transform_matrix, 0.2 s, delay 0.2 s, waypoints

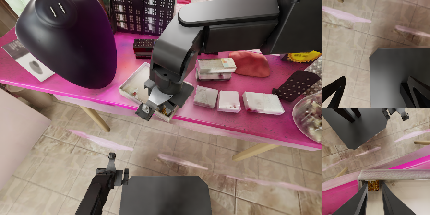R 413 15 33, -11 8 -99, 56 83 0, 22. L 284 250 -398, 27 0 -96, -1 -100 0, 99. Base. Camera 217 26 381, 50 0 -87, 0 -100 0
right matrix: -0.824 0.557 -0.108 0.413 0.552 0.831 0.076 0.015 0.132 0.003 -0.991 0.033; gripper: 0.022
left matrix: 0.964 -0.011 0.266 0.284 -0.012 -1.000 0.000 0.250 0.266 -0.003 -0.964 -0.398; gripper: 0.099
base: 0.000 0.000 0.000

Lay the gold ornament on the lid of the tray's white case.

right matrix: -0.821 0.561 -0.105 0.413 0.556 0.828 0.073 0.015 0.128 0.002 -0.992 0.033; gripper: 0.009
left matrix: 0.962 -0.008 0.273 0.284 -0.009 -1.000 0.006 0.250 0.273 -0.008 -0.962 -0.398
